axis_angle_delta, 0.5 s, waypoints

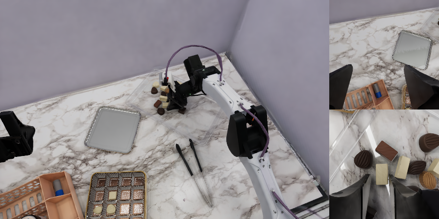R 576 -186 22, 23 77 -60, 95 -31 -4, 29. L 434 251 336, 89 -18 -42, -19 -98 1, 87. Camera 122 -9 765, 50 -18 -85, -33 -94 0

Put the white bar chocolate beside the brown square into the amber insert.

right position: 0.2 -0.1 0.3; rotation: -0.89 0.46 0.08 0.3; gripper: 0.8
left position: -0.1 0.0 -0.1; rotation: 0.25 -0.89 0.39 0.2
